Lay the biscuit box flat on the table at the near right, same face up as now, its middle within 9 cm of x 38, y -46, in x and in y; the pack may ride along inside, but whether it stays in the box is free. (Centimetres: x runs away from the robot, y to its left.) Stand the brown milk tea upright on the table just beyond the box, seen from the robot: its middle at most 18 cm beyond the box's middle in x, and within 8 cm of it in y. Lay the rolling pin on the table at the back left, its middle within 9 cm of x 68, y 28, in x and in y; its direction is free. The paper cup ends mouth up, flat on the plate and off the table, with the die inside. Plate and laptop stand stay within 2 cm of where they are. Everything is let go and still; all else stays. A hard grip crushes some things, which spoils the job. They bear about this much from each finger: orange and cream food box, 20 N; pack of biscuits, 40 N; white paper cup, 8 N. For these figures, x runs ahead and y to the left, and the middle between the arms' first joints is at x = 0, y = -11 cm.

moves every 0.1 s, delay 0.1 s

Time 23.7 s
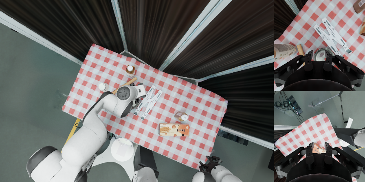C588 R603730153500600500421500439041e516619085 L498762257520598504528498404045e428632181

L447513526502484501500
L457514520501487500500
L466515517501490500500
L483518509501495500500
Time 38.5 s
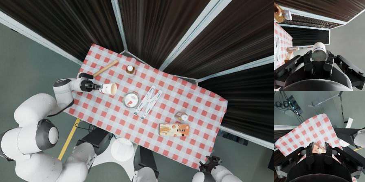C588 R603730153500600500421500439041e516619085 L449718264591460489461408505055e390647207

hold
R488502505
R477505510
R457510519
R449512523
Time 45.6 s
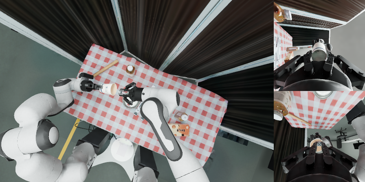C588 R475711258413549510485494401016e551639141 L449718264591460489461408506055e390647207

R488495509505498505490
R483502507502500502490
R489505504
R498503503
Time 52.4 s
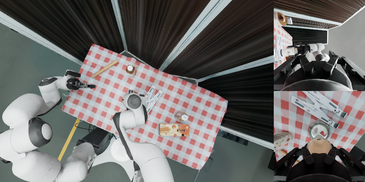C588 R484760244490600500489499401066e523635149 L429715267591460489461408506075e382649206

R507532501500501494500
R504520504
R504512503
R500505503
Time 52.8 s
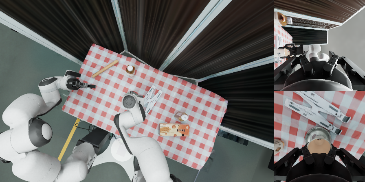C588 R487772243499600499488499401066e521640154 L429715267591460489461408506075e382649206

R500506503
R502504503
R502500503
R502497502
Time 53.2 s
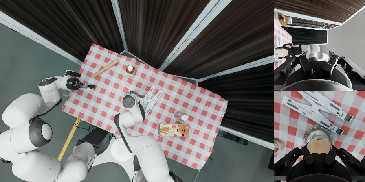C588 R487775243499600499488499401066e520641156 L429715267591460489461408506075e382649206

R501497501
R502498501
R502498501
hold
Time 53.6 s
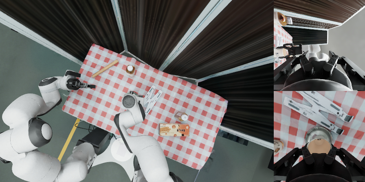C588 R487774244500600500488500401066e520641156 L429715267591460489461408506075e382649206

hold
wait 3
R500500500500500500519
R500500500500500500519
R500500500500500500515
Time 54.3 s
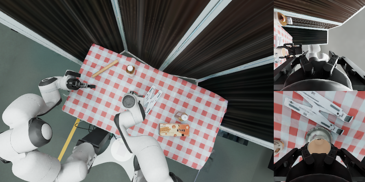C588 R487774244500600500488500401074e520641155 L429715267591460489461408506075e382649206

R500500500500500500506
R500490500
R500481500
R499473499
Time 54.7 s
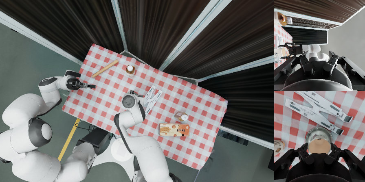C588 R487773244500600500488500401085e520640155 L429715267591460489461408506075e382649206

R499474498
R500469498
R500462498
R499455498
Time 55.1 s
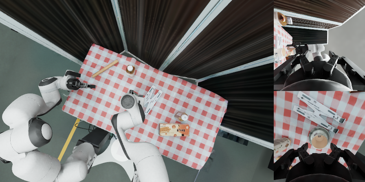C588 R487759244500600500488500401085e519634148 L429715267591460489461408506075e382649206

R499455498
R500469499
R500480500
R499494500
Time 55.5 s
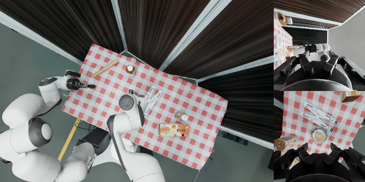C588 R487742244501600500488500401085e517629140 L429715267591460489461408506075e382649206

hold
hold
hold
hold
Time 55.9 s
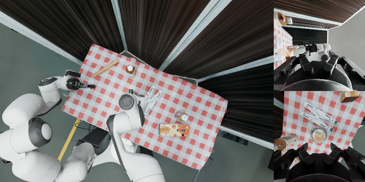C588 R487741244500600500488500401085e517629139 L429715267591460489461408506075e382649206

hold
hold
hold
hold
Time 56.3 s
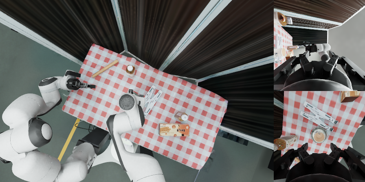C588 R487741244500600500488500401085e517629139 L429715267591460489461408506075e382649206

hold
hold
hold
hold
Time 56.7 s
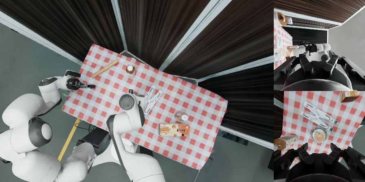C588 R487741244500600500488500401085e517629139 L429715267591460489461408506075e382649206

hold
hold
hold
hold
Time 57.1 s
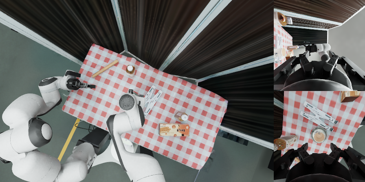C588 R487741244500600500488500401085e517629139 L429715267591460489461408506075e382649206

done
